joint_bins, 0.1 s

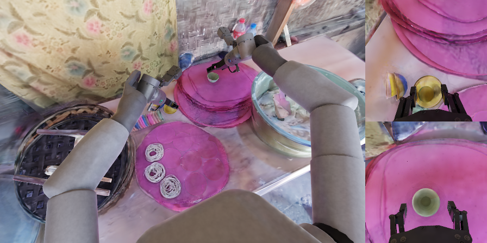R joints 96 40 -108 -42 112 51 -5, 692 -394 108, 57 3 -82, -4 -100 -6, 72. L joints -90 -6 95 -39 -78 54 -17, 604 -125 73, 33 -41 -85, -82 -58 -4, 44. Camera 105 32 711, 51 -22 -83, -39 -92 0

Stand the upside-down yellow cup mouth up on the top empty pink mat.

133 145 131 105 130 122 126 254 124 129 123 132 123 132 121 134
